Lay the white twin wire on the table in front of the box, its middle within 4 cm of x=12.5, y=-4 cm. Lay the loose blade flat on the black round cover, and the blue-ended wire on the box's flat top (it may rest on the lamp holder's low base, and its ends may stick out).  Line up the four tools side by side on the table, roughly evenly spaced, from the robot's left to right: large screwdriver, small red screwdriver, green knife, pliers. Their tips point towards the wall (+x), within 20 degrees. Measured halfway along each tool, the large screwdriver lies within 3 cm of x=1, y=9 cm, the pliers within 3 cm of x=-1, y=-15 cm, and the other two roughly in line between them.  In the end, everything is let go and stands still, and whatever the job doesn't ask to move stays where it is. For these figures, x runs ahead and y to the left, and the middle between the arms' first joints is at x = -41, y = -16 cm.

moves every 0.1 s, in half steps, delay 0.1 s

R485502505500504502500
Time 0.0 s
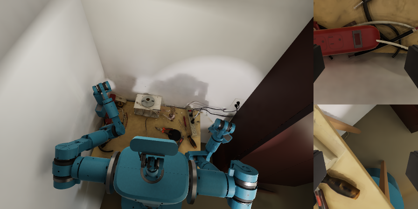C555 R618781377502596528569519430072e588773334 L416778418500600504486504401072e449750370

R472504506497510504500 L499496506
R450506514495516505500 L499496506
R432508521492522507500e463496492 L499498504
R407510526490528508500e460494488
R394512529490532508500
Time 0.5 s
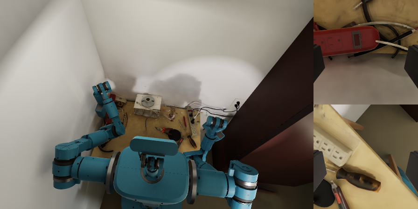C555 R603782382502597523554518418072e581771333 L416778418500600504486504401072e449750370

R381514532490534508500
R381514532489536506500
R381514534487536505500
R380512536489536506500
R382510537489536504500
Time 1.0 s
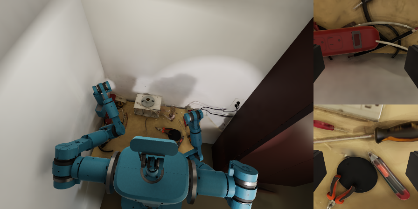C555 R570786391501599512521511403072e577767336 L416778418500600504486504401072e449750370

R382512535489536504500
R395510533489532502500
R408508530492530500500e509448555
R425504527494526501500
R442504523494520499500
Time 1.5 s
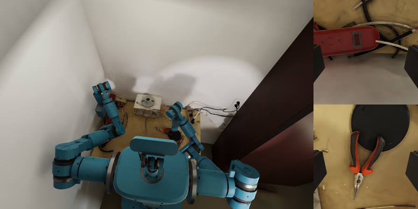C555 R542789399500600502491502400072e577757347 L416778418500600504486504401072e449750370

R456502517496514501500
R471502512498510500500
R486502507498506500500
R499500504
hold
